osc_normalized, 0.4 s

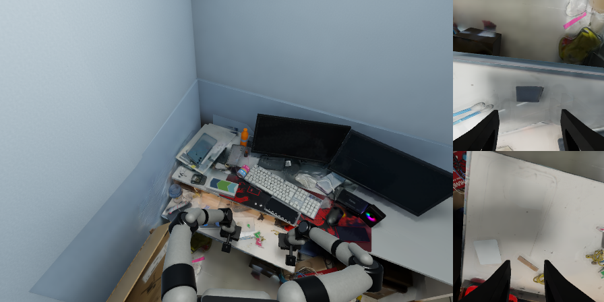R 326 -269 98, 0 -1 -100, 9 100 -1, 26. L 382 9 39, 0 -1 -100, 20 98 -1, 50. Camera -56 48 1259, 65 1 -76, 5 -100 3

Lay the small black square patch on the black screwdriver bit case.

[0.000, 0.000, 0.000, 0.000, 0.000, 0.000, 0.40, 0.000, 0.003, -0.040, 0.012, -0.010, -0.012, -0.11]
